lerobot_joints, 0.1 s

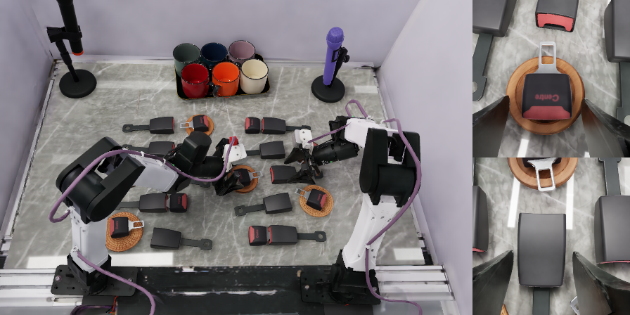R joints -3 118 71 -59 -61 -107, 324 -191 42, -10 87 -48, 99 11 0, 62. L joints -40 110 47 31 32 18, 301 -39 48, 24 -87 -43, -96 -27 0, 73. Camera -165 12 963, 49 -4 -87, 2 -100 6
{"right_j1.pos": -2.5, "right_j2.pos": 118.2, "right_j3.pos": 71.3, "right_j4.pos": -59.2, "right_j5.pos": -60.8, "right_j6.pos": -106.7, "right_grip.pos": 70, "left_j1.pos": -40.0, "left_j2.pos": 110.4, "left_j3.pos": 47.4, "left_j4.pos": 31.0, "left_j5.pos": 31.6, "left_j6.pos": 17.8, "left_grip.pos": 82}

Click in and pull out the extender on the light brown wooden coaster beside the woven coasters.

{"right_j1.pos": -2.5, "right_j2.pos": 118.9, "right_j3.pos": 69.6, "right_j4.pos": -56.3, "right_j5.pos": -60.4, "right_j6.pos": -106.5, "right_grip.pos": 69, "left_j1.pos": -40.0, "left_j2.pos": 111.7, "left_j3.pos": 45.2, "left_j4.pos": 34.4, "left_j5.pos": 31.2, "left_j6.pos": 17.7, "left_grip.pos": 83}
